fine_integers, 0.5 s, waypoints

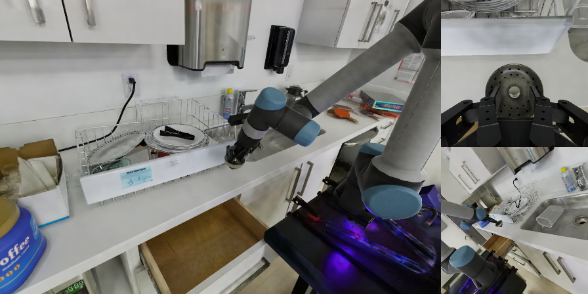R 345 291 114, 40 -3 -92, -8 -100 0, 39. Camera -134 773 538, 67 -56 -49, -61 -79 8
34463,29135,11429,30589,-1195,6420,3935

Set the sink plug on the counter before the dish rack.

36367,28708,9074,30681,-1516,5596,3960
